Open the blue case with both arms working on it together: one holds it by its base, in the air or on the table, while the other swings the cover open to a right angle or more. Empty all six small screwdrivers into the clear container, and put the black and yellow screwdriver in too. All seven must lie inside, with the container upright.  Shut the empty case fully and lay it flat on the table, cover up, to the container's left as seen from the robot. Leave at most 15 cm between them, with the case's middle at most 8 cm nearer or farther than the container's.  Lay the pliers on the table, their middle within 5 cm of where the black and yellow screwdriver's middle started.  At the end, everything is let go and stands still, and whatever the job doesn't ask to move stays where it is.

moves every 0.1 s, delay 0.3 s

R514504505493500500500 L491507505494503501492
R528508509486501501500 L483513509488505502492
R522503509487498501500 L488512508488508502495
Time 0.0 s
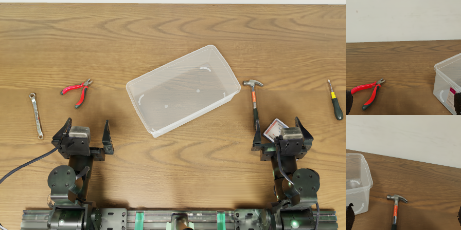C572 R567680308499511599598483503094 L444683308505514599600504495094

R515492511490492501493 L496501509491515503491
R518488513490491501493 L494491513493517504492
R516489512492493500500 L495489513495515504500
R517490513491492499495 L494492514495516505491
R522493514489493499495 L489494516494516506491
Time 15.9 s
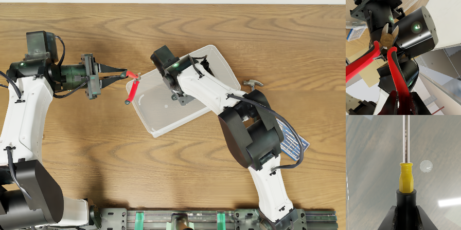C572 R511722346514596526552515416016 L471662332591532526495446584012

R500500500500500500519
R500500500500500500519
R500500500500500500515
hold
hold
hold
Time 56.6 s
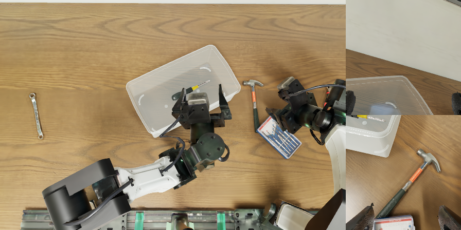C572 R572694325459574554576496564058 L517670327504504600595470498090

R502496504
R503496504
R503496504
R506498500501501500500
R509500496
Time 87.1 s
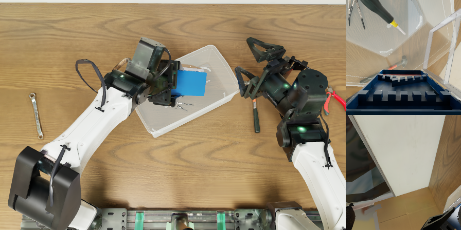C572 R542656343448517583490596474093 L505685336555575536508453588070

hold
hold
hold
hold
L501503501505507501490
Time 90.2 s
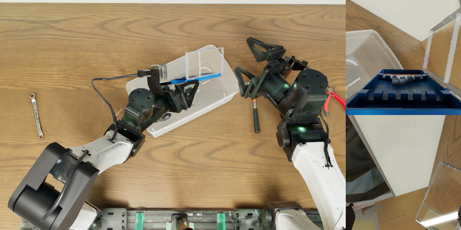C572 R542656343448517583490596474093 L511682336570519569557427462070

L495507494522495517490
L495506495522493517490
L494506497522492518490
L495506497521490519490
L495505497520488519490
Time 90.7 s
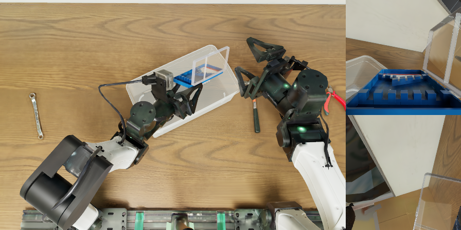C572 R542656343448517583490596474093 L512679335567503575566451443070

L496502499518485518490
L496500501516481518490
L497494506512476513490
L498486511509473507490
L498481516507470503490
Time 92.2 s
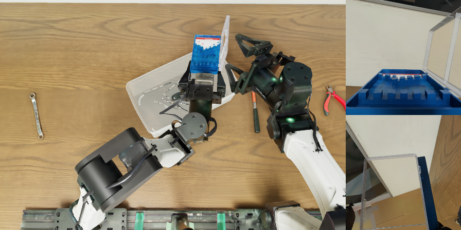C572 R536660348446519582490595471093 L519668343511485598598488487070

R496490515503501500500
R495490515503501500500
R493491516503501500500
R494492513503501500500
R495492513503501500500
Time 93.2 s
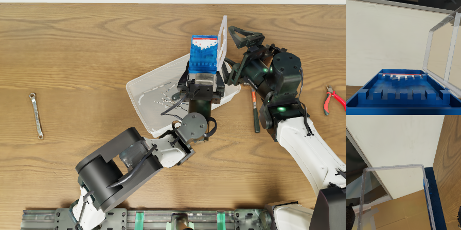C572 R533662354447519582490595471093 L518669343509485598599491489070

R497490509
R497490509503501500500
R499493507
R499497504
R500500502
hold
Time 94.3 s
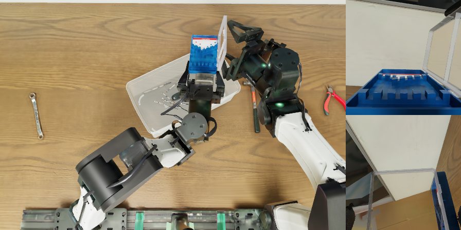C572 R532659356448517583489596473093 L518669343509485598599491489070

R500499500500500500491
R500499500500500500491
R500499500500500500491
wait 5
R498499501499498492490
R496498501498496484490
R494496501499494479490
R494495501501492476490
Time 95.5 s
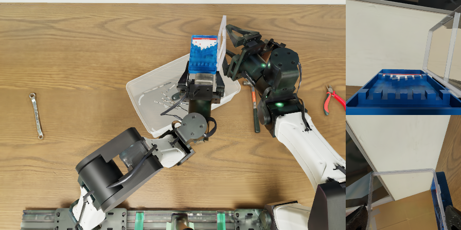C572 R532660356447519583491596472069 L518669343509485598599490490070

R492494501502491475490
R492494501503491474490
R492495501503491474490
R492495501502490474490
R492496501502490474490
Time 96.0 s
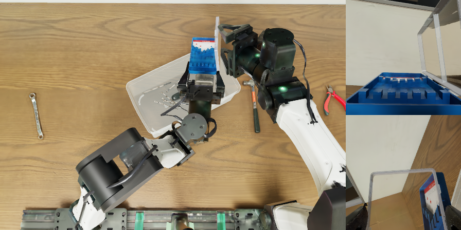C572 R530661357450541577520591464069 L519669343509485598599491489070

R492497501502490474490
R493498501502490475490
R493498501502490474490
R493499500501490474490
R494499500501490474490
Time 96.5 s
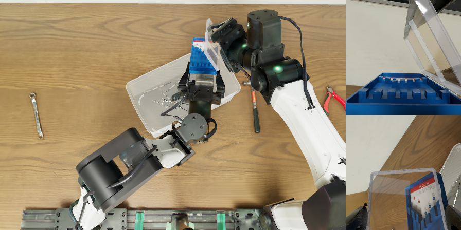C572 R527661357459560569553577464069 L519669343510485598599490489070

R494500500501490474490
R495500500501490474490
R495501500500490473490
R495501499500489473490
R496502499500489473490
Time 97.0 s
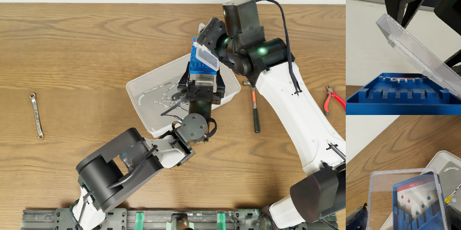C572 R524663357475575562579553468069 L519669343510485598599490489070

R496502499500490474490
R497503499499490473490
R498503499499490473490
R500504499499490472490
R500504498499490472490
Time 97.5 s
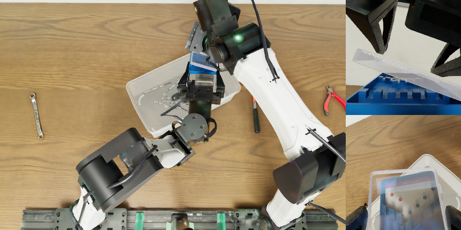C572 R522665356495583556595522476069 L519669343509485598599490489070

R501502499500492480490
R502499500501495488490
R503498500501497493490 L502499500
R503498500501497493490 L502499500
R503498500501497494490 L502500500
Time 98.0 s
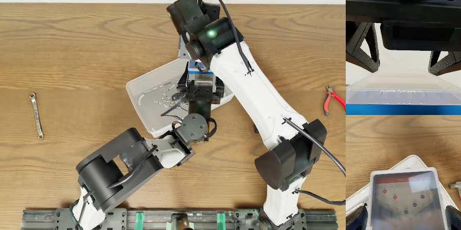C572 R520668356513584553599494485069 L518669343508485599599490490070

R503498500501497494490 L502499500
R503498500500497494490 L502500500
R503499500500497495490 L502500500
R503499500500497496490 L502501500
R503500500499497496490 L502501500
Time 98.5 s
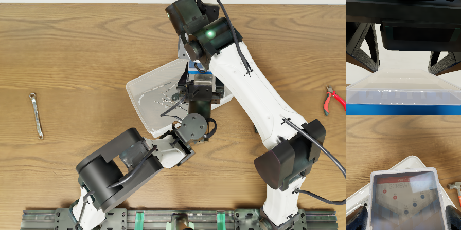C572 R520668356514583554599492485069 L518669343508485599599489490070

R503501499499497496490 L502501500
R503500500499497497490 L502501499
R503501499499498497490 L502502499
R503501499499498497490 L502502500
R502501500 L501502500
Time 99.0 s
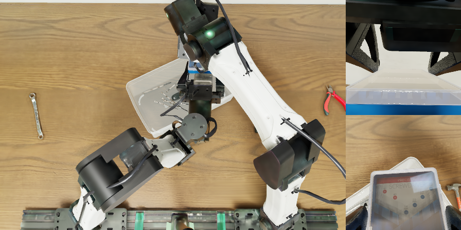C572 R520667356515583554599491486069 L518669343508485599599488490070

R502501500 L501502500
L502502499
L502502499
L501502500500501502525
L501502500500501502525
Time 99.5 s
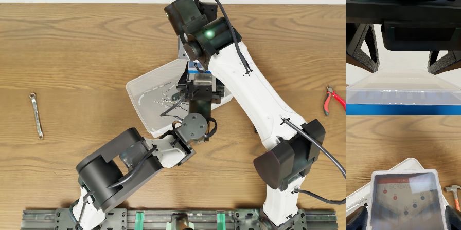C572 R520667356515583554599489488069 L518668343508485599599488490070

R498501501501503504490 L498500500500499497516
R494502500501506509490 L495496500500498492500
R493503500501507510490 L493496500500497491500
R494503499500506509490 L493496501500497491500
R495503498500506509490 L493495495500497492500
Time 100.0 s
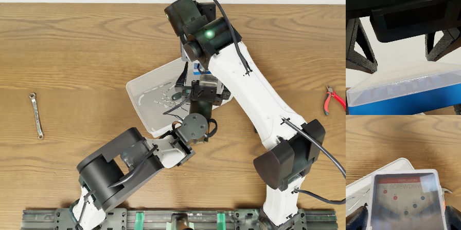C572 R522667356520581554598480494069 L520670343513486598599498487093

R496503498500505507490 L494494490500498494500
R498502499500504505490 L493490477500498496500
R500502498499503503490 L494482465501499496500
R500502499 L492473456500497495500
L486470456499495495500
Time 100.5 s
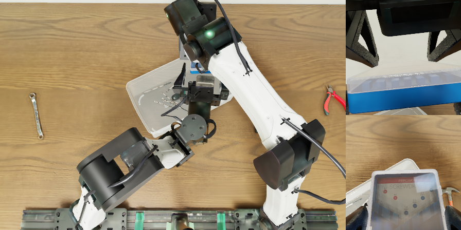C572 R521667356517582555599486491069 L519672342511487599599494488093

R502501499 L482474458498492496500
R502501499 L472483464497490497500
L463490469496489498500
L461492475496490498500
L459494482496490497500
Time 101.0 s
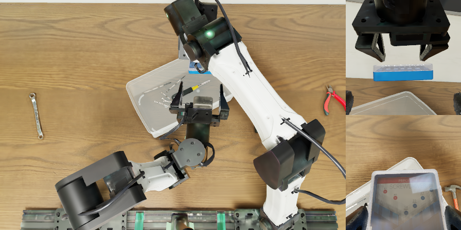C572 R520667356516583554599489488069 L516666326509489599599492490093

L457498487496491496500
L458500491497492495500
R497501499 L457500494498492494500
R493502498501498500490 L455502497497491494500
R491502498 L456502499497491495500
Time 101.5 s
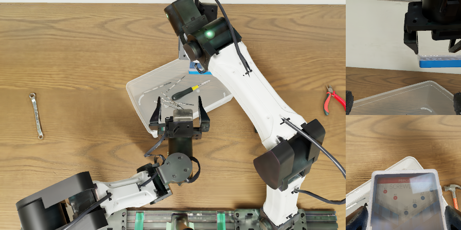C572 R521667356516583554599488488069 L501667318499496600600496501093

R481504495502496501490 L456500498498491493500
R473501494504495502490 L455500497498491493500
R472502492504495502490 L457500497498492494500
R468502490504494502490 L457499496499492493500
R465503490505494503490 L458500495498493494500
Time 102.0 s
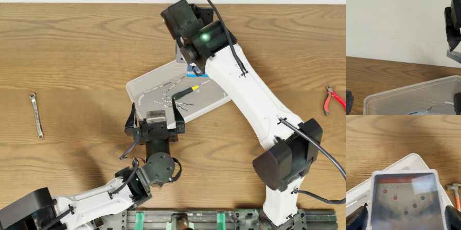C572 R518670355515583553599488491069 L485670316489503599599497511093

R464502490505494503490 L461500495498494494500
R463503489505494503490 L462498494499495494500
R463504490505494503490 L462498493498495494500
R465506490505495502490 L464499493498496495500
R464508490504495501490 L464497493499496494500
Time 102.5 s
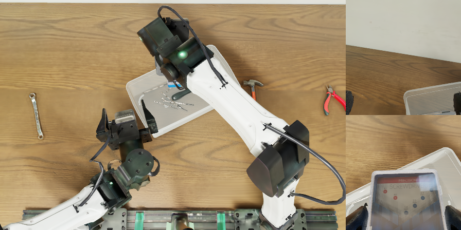C572 R505674350508582557600490501069 L468672315477509597597497523093

R463511490504495501490 L463498493498496496500
R464515492504495500490 L466498493498496497500
R463517492503495500490 L467498493497497497500
R462519491503494500490 L466499492497497497500
R463517492503495500490 L469497493498498497500
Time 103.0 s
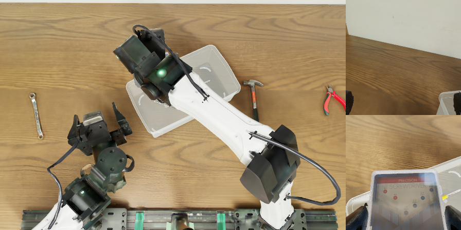C572 R487675345497579562599495512069 L448672311467515593594496534093

R462514491504494501490 L470495494498499498500
R460513491504494501490 L469495494497499499500
R461509493505494502490 L472493495497500499500
R459510493505494502490 L473490496498502500500
R457507494506493503490 L472487496498502500500
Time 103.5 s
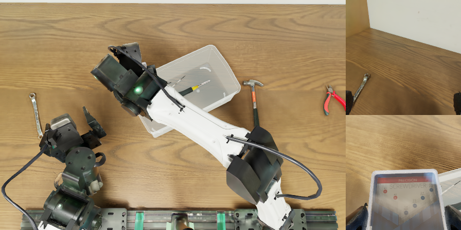C572 R473682340490577563598496521069 L430673307456521587589496546093

R459505495506493502490 L475483497499503500500
R459509495506493502490 L477482498499504501500
R458512497506492502490 L475483498499504501500
R461514497506493502490 L476485499498504502500
R464520498506492501490 L489482504501507503500
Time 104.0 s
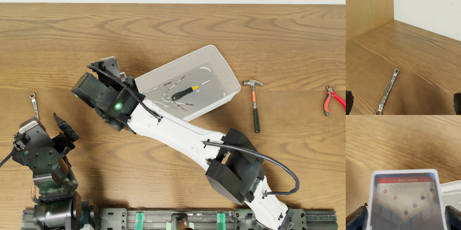C572 R459688335483575564596497529069 L414676303447529580583498556093

R465523499506492502490 L502479508503509503500
R469524500505492501490 L506479507504508504500
R475532501504491500490 L504478505504505504500
R478539502504490500490 L502479503504503504500
R483542501503490498490 L501479503504502504500
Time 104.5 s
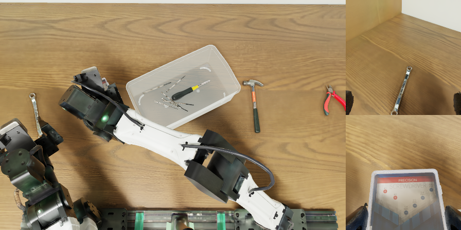C572 R444696334472570566592500539069 L404677301447535577582500557093

R492547500500492495490 L500484502504501503500
R496544501499494495490 L500490500502500502500
R497536503500496497490 L500494500
R497528503500497498490 L499496499
R498523503500497498490
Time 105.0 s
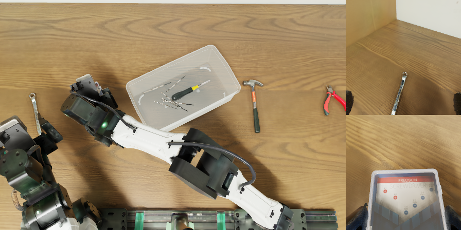C572 R437708335465566567589500546069 L405673302449531580584500554093

R500521503
R500521504
R501522505 L500502500
R501522505
R501519504
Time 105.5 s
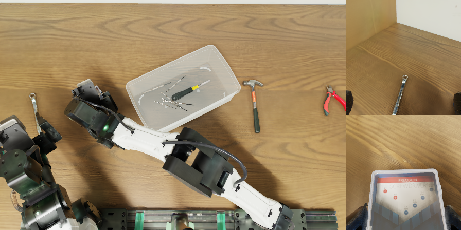C572 R436714335463566566587500549069 L405671302448530580584501554093

R501517504
R500517504
R501517503
R502516503
R501514502
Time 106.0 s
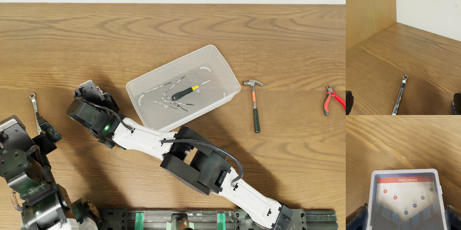C572 R436718336464566566587499549069 L405671302448530580584501554093

R501512503
R501512503
R501512503
R501511502
R500506501
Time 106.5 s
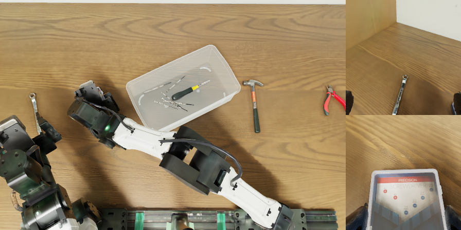C572 R436719336463566566587499549069 L405671302448530580584501554093

R500505500
R500505499
R500504499
R500504499
R500504499
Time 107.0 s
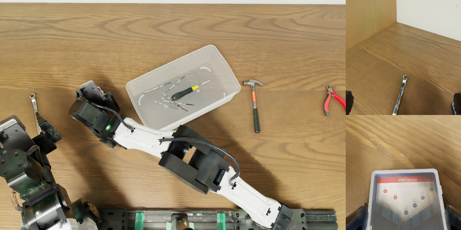C572 R436720337463566566587499550069 L405671302448530580584501554093

R500504499
R500504499
R500504499
R500503500
R501503499
R501503499
R501503499
R501503499
R501503499
R501503499499500500518
R501503500499500500518
R501502499500500500512
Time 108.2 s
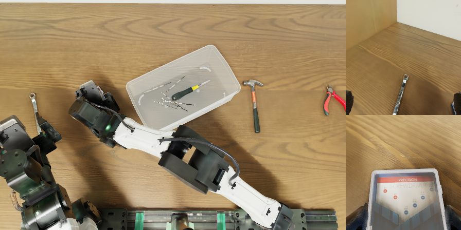C572 R436721337463566566587499550069 L405672302448530580584501554093

R499490501
R499489501
R499489501
R500484499
R502480497
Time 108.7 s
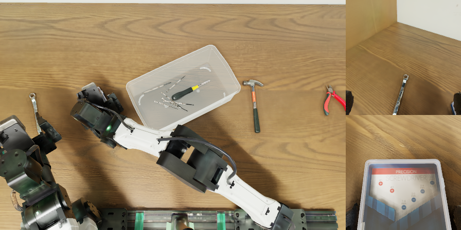C572 R437724337464568564586498550085 L405672302448530580584501554093

R505468492501501501506
R507455488501501501506
R508435483502501503505
R506415478504501506500
R498421484505502508500
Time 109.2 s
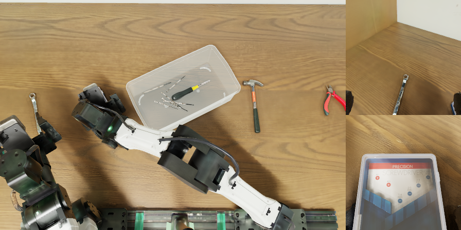C572 R438724336465569564586498550088 L405672302448530580584501554093

R493437493506502509500
R495462500504503507500
R498477502502503505500
R498477502502503505500
R497477502503503505500
